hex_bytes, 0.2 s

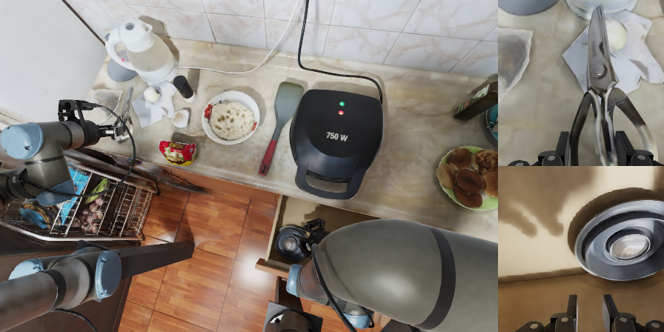R 67 904 -9, -57 79 24, -42 -2 -91, 26. L -542 692 331, 4 87 49, 100 0 -9, 44. Camera 814, -12 96 26, 99 13 0

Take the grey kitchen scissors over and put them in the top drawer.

7AD7FC78380182D7EC7427E98367B47E77F8829F32
